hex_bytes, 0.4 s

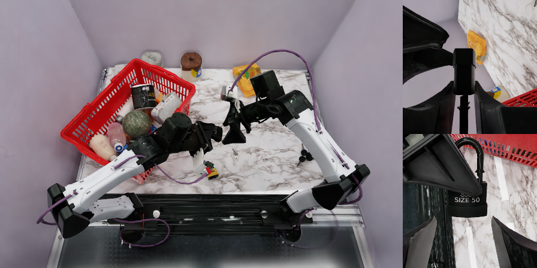R 93 672 374, -83 55 -3, 10 21 97, 77. L 46 684 378, 81 49 33, -47 87 -15, 24. Camera 973, 2 88 47, 100 -2 0

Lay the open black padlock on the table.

7FE8088967FF80E8184BF800800800800800800FFF
